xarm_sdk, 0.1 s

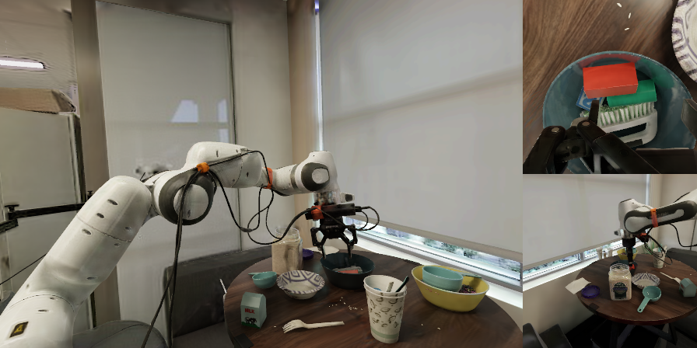R 742 49 96, 6 -14 -99, -65 75 -15, 77. Camera 167 -568 416, 45 89 -5, 89 -45 -4
arm.set_servo_cartesian([741.8, 49.3, 95.8, -171.5, -2.9, -139.3])
arm.set_gripper_position(745)

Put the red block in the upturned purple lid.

arm.set_servo_cartesian([743.7, 43.1, 97.9, -171.3, -3.9, -138.7])
